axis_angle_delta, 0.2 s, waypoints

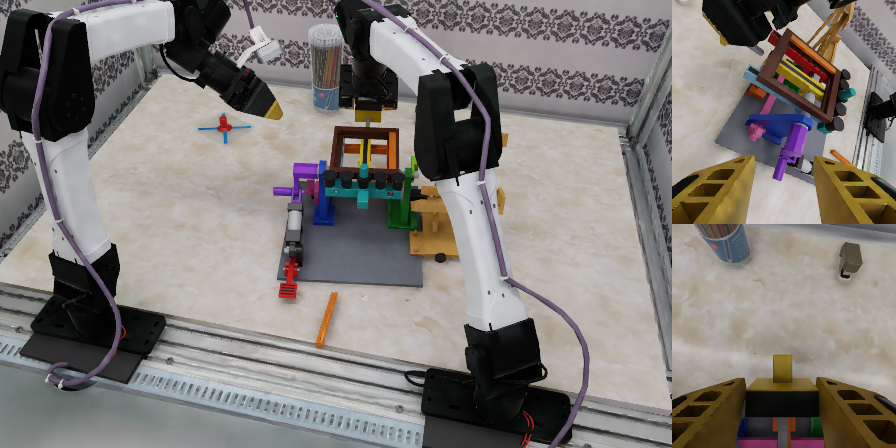R 485 -27 154, 51 7 -86, 16 -99 1, 49. L 348 112 207, 8 -78 -62, -77 -44 46, 41. Camera -433 -181 755, 69 17 -70, 23 -97 -1

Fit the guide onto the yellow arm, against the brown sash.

right position: 0.0 0.3 0.2; rotation: 0.35 -0.78 0.52 0.6; gripper: 0.8
left position: 0.0 0.0 0.0; rotation: -0.40 -0.70 -0.59 0.1; gripper: 4.1
